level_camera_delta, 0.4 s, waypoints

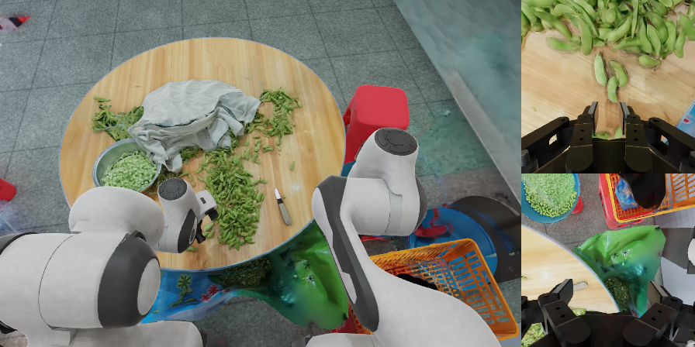R 217 759 311, -1 100 0, -4 0 -100, 85. L -219 1015 358, -1 100 1, 56 1 -83, 26. Camera 1063, -1 87 50, 100 1 0

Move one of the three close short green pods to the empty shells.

L508528500500496500500
